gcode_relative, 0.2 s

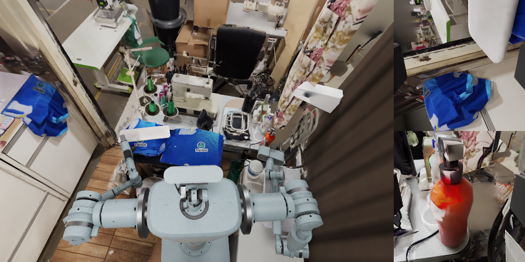R 495 -533 156, 86 -38 -35, -40 -92 0, 88. L 510 433 195, 85 38 -35, -39 1 -92, 88. Camera -148 6 1431, 51 -3 -86, -4 -100 1

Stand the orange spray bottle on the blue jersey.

T1 G91 G1 X10.8 Y-2.9 Z-3.8 A0.0 B0.0 C0.0 S80.4
T2 G91 G1 X0.0 Y0.0 Z0.0 A0.0 B0.0 C0.0 S87.6
